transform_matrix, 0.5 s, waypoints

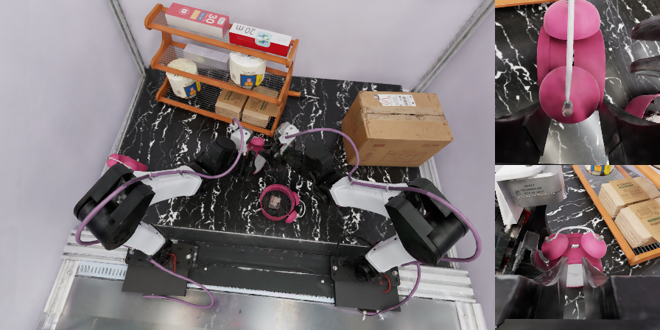R 315 16 153, 57 80 -18, 82 -57 2, 16. L 302 69 74, 64 -53 -56, -52 -83 19, 57. Camera -114 46 882, 45 2 -89, 7 -100 1
right matrix: 0.081 0.818 0.570 0.315 0.158 -0.575 0.803 0.016 0.984 0.025 -0.176 0.153; gripper: 0.016
left matrix: 0.570 -0.518 0.637 0.302 -0.170 -0.834 -0.526 0.069 0.804 0.192 -0.563 0.074; gripper: 0.057

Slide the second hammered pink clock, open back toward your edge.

right matrix: 0.066 0.831 0.553 0.311 0.145 -0.556 0.819 0.014 0.987 0.026 -0.157 0.159; gripper: 0.017
left matrix: 0.578 -0.520 0.629 0.302 -0.179 -0.833 -0.524 0.069 0.796 0.190 -0.575 0.074; gripper: 0.016
